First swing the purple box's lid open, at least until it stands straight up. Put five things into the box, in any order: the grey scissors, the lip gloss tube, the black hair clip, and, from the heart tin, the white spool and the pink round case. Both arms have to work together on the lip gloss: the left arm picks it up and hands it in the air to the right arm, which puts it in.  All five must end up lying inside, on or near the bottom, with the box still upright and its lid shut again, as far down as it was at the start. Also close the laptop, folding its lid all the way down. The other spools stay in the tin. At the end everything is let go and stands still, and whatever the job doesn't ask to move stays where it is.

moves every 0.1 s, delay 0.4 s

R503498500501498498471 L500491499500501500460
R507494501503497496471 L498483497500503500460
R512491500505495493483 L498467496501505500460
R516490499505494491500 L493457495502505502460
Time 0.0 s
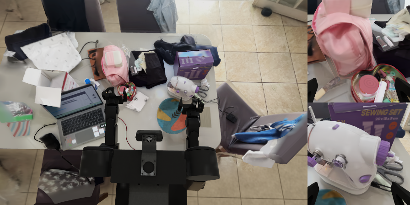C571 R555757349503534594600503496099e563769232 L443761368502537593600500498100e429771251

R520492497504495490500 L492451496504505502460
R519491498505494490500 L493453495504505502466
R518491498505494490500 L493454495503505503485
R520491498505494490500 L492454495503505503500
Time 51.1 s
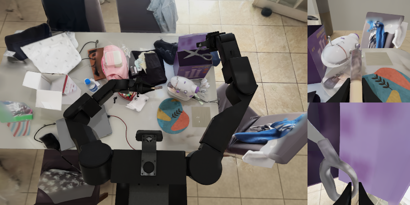C571 R582727427486582555482443580009e595669328 L503742359599513497497500400015e395725317

R497523496496503495492
R494523495493502494492
R493524496491502492492
R493524498492503491492
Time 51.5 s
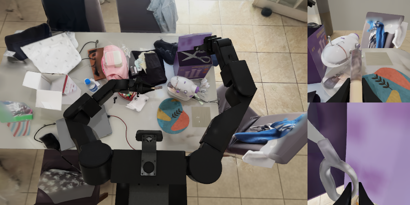C571 R581735426491581557483442580009e596674328 L503742359599513497498500400015e395725317

R498521498494503493492
R503519497494503494492
R505517497495503493492
R501516499496502493492
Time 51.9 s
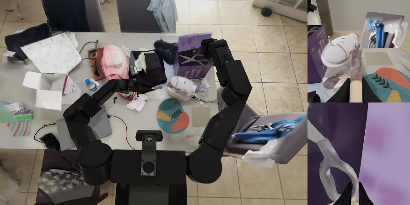C571 R580742425499586551482450585009e593676331 L503742359599513497498500400015e395725317

R499515498496501495492
R501514498496502495492
R502513498496502494492
R502514498496502494492
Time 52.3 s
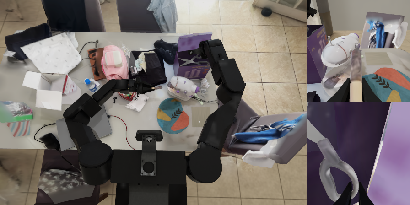C571 R580747424507589545481456588009e587677334 L503742359599513497498500400015e395725317

R501512499497501495492
R502508499498501497492
R503506499
R502504499
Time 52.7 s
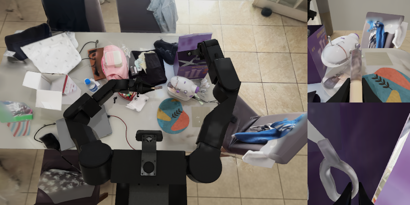C571 R579750423512590541481461590009e583678336 L503742359599513497498500400015e395725317

R501505499
R501505499
R500504499
R500503500
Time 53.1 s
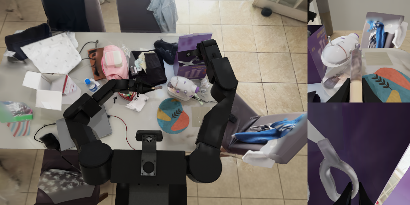C571 R579751423514591540481463591009e581679337 L503742359599513497498500400015e395725317

hold
hold
hold
hold
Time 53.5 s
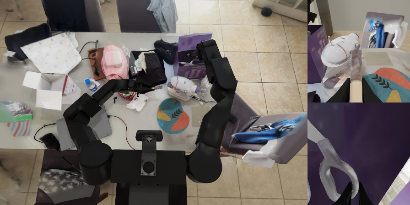C571 R580752423515591539481464591009e580679337 L503742359599513497498500400015e395725317

R500505499
R500509498
R500520497
R499525497
R500528496
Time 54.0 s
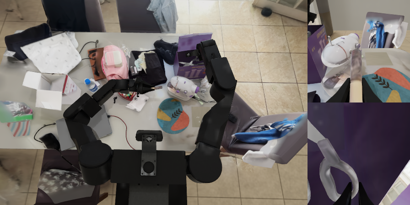C571 R580753423515591539481464591009e580680337 L503742359599513497498500400015e395725317

R499528497
R499525499
R500522500
R501516500
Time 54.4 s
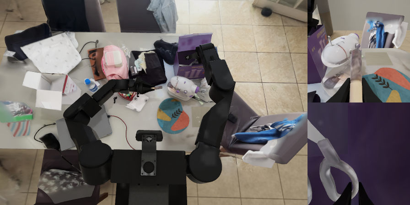C571 R580760422515591539481464591009e579684337 L503742359599513497498500400015e395725317

R502512500499500499492
R502510500
R501509501499501499492
R501509500
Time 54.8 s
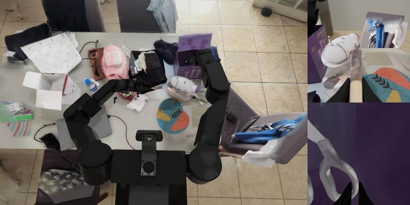C571 R579770421515591539480464591009e576689338 L503742359599513497498500400015e395725317

R502507500
R502506500499500500492
R503507500e484506503
R502505501499501499492
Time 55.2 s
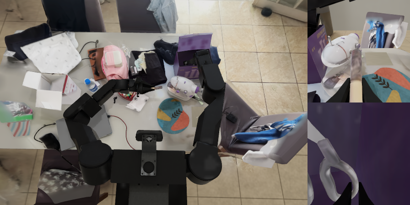C571 R579774421515592537480466592009e572692339 L503742359599513497498500400015e395725317

R502502500499501498514
R503500501500501499512e500503500
R502500500500500500511e506502499
R494503499501503506500
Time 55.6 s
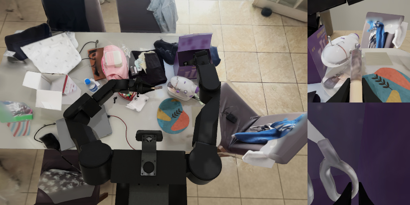C571 R579777421515592536480467592009e568693340 L503742359599513497498500400015e395725317

R498502499
hold
R502500499
hold
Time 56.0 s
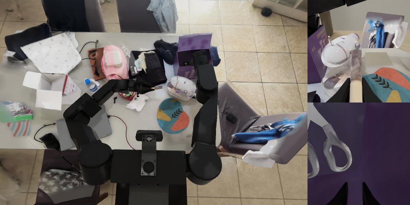C571 R580777422517592536479467592019e565694341 L503742359599513497498500400015e395725317

Re498499500
Re496499501
R505497501500498496500
R499496502
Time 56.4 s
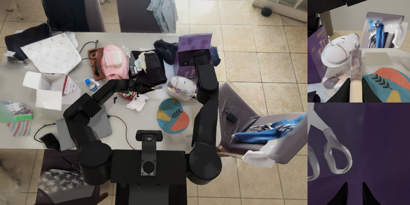C571 R580777422516592536480467592020e566694340 L503742359599513497498500400015e395725317

R499497502
R499499501
hold
R501498501
